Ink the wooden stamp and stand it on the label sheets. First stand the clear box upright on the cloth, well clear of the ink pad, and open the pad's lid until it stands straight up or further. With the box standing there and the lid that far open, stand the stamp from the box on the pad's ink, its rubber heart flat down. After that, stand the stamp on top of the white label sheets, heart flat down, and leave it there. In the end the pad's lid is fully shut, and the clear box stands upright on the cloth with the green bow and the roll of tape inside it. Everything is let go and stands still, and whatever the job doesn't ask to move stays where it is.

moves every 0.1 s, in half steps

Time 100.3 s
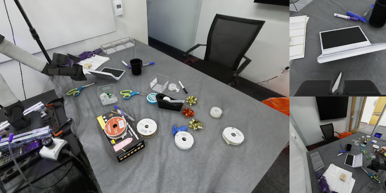C543 R395642451546556569583500444000

R554490497508492494500
R554498507506490494500
R564496518506490494500
R559490521506492494500
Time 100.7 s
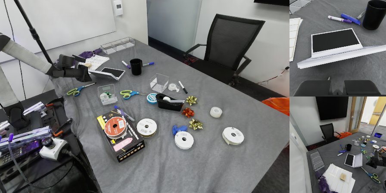C543 R402643449546555570583501445000

R559488537506494494500
R545488557504492494500
R532492565504492496500
R521498555502494498500
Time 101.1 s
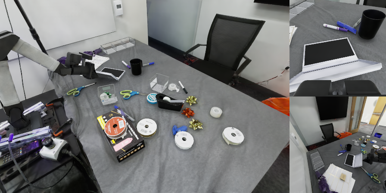C543 R413641455548551571583500444000

R513484558498494502500
R516468570498494502500
R522464581494496504500
R522470581490498508500
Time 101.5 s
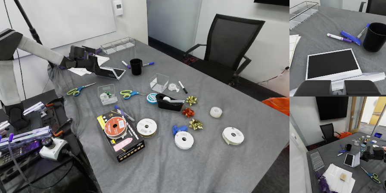C543 R417634467547549574585500447000

R518496574484500512500
R514518566480500516500
R511540558478502517500
R511554554476502517500
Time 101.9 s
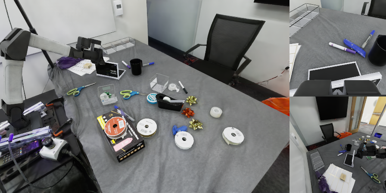C543 R422630480545552573585500447000

R507564548476502517500
R505570542476500517500
R501578532478500515500
R499580528478500515500
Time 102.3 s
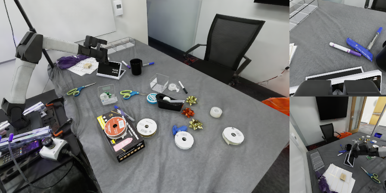C543 R426637490543559568585500447000

R494566512482502512500
R492562508486502510500
R490556506490502508500
R496544508494500506500
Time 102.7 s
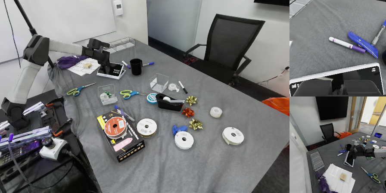C543 R426643492541564565585500447000

R496544508494500506500
R496542508496500504500
R496534508
R494532508
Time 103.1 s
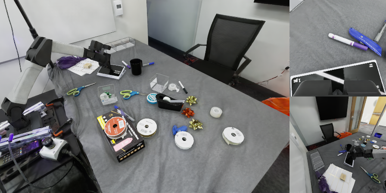C543 R426648492540565564585500447000

R496530510
R496528512
R498530512
R498532512
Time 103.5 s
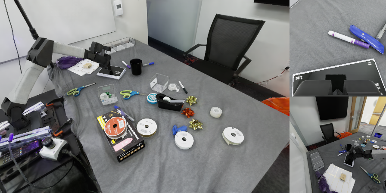C543 R426651492540566563585500447000

R500528514
R500520514
R500514512
R498512512
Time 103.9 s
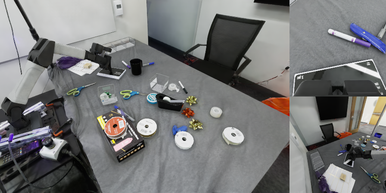C543 R426652493540566563585500447000

R498512512
R498512512
R498510508
R496510504
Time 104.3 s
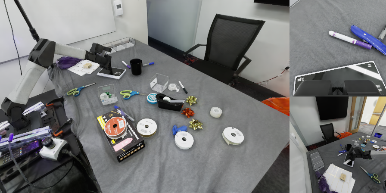C543 R426652494541565564585500447000

R496510500
R496510498
R496510498
R496510496
R496510496
R496510496
R496510496
R496510496
R498510496
R492484488
R486460480
R481436472
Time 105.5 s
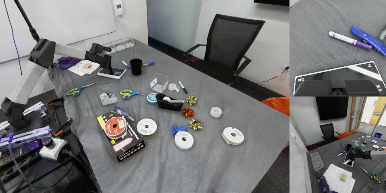C543 R426652494541565564584500446000

R477412461
R475388457498500502540
R479362461502500498540
R481346464508500494540
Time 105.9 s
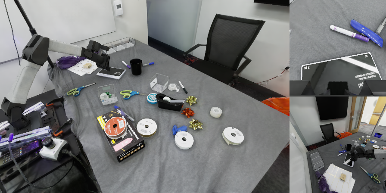C543 R421646488538570561585500447037

R481344460510500492540
R475350453508500494528
R473358447506500494517
R481390460504500496500
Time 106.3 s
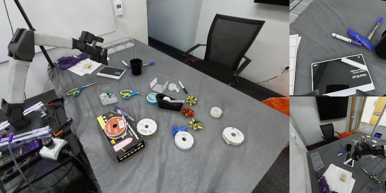C543 R418632483539568562585500447074

R489420472
R496446482
R496458484
R498456488504500496500
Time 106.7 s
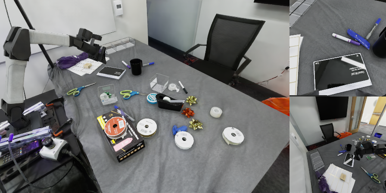C543 R417627481539568562585500447074

R500454490506500496500
R502454492506500494500
R504456494506500494500
R504468498506500496500
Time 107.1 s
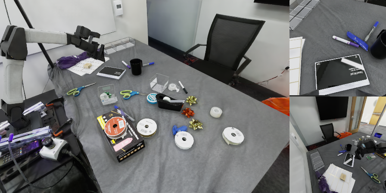C543 R416622480540567563585500447074

R502488500
R500506500
R500514500
R500514500
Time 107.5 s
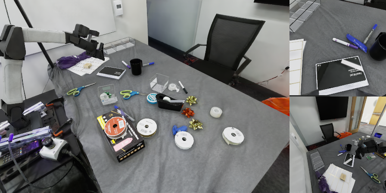C543 R416620480540566564585500447074

R502510502
R502508502
R502508502
R502508502
R502508502
R502508502
R502508502
R502508502
R502506502
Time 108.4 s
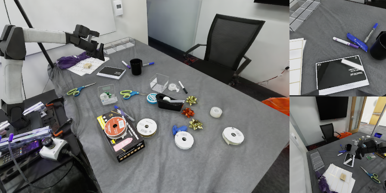C543 R416621480540566563585500447074

hold
hold
R502496502
R502496502
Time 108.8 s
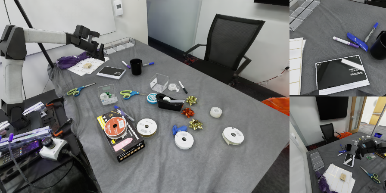C543 R416622480540566563585500447074

hold
hold
hold
hold
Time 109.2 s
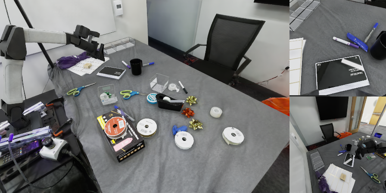C543 R416622480540566563585500447074

done
